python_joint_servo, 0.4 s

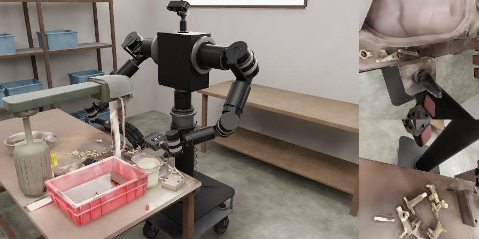R joints 130 -65 -137 -44 -42 -88 84, 308 -249 53, -89 44 -15, 45 74 -49, 117, tips -38 84 167, 64 209 226, 62 236 200, 60 254 168. L joints 47 82 143 49 53 71 86, 293 75 60, -94 -28 -19, -34 78 53, 117, tips -33 -92 165, 51 -216 211, 45 -242 185, 45 -261 153. Torso joints 65. Base. Camera 1499 1409 924, -67 -66 -34, -70 71 0
right.servo_j([2.275, -1.136, -2.399, -0.767, -0.730, -1.533, 1.470])
right.gripper.move(0.117)
right.move_thumb(-0.038, 0.084, 0.167)
right.move_index(0.064, 0.209, 0.226)
right.move_middle(0.062, 0.236, 0.200)
right.move_ring(0.060, 0.254, 0.168)
left.servo_j([0.823, 1.432, 2.487, 0.864, 0.929, 1.247, 1.500])
left.gripper.move(0.117)
left.move_thumb(-0.033, -0.092, 0.165)
left.move_index(0.051, -0.216, 0.211)
left.move_middle(0.045, -0.242, 0.185)
left.move_ring(0.045, -0.261, 0.153)
torso.move(0.065)
base.move(0.000, 0.000, 0.000)

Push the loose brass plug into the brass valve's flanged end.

right.servo_j([2.275, -1.138, -2.399, -0.765, -0.731, -1.533, 1.469])
right.move_thumb(-0.037, 0.084, 0.167)
left.servo_j([0.831, 1.433, 2.487, 0.867, 0.931, 1.243, 1.532])
left.move_thumb(-0.032, -0.091, 0.165)
left.move_index(0.051, -0.217, 0.211)
left.move_ring(0.044, -0.260, 0.153)
